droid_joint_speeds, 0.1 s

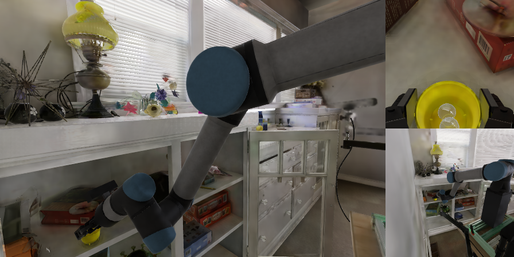R joints -168 15 47 -203 -90 0, 807 313 43, 76 17 -62, 21 -98 0, 56. Camera 193 554 421, 61 -79 -11, -79 -61 -2

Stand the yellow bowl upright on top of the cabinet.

[0.09, -0.53, 0.98, -0.46, -0.12, 0.09, 0.82]
